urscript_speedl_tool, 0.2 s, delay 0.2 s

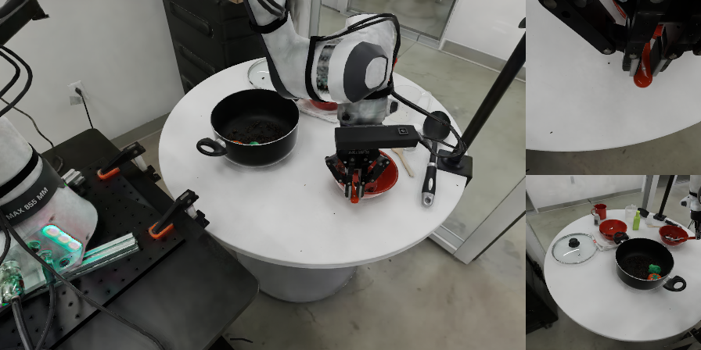R 175 534 401, 2 92 -39, 100 -4 -6, 16. Camera 625, -3 76 65, 100 4 0

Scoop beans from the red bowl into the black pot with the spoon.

speedl(in_tool([-0.063, 0.011, -0.130, 0.03, 0.08, -0.03]), a=5)
rq_move(255)
